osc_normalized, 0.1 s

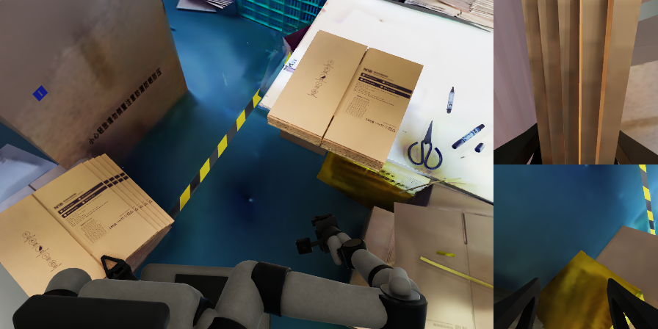R 313 -381 342, 52 25 -82, 74 35 58, 57. L 170 319 296, 57 82 1, 21 -16 96, 40. Camera 3 -196 1415, 44 5 -90, 6 -100 -3

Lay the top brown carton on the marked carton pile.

[0.000, 0.000, 0.000, 0.000, 0.000, 0.000, -0.28, -0.003, -0.005, 0.002, 0.000, 0.000, 0.000, 0.03]
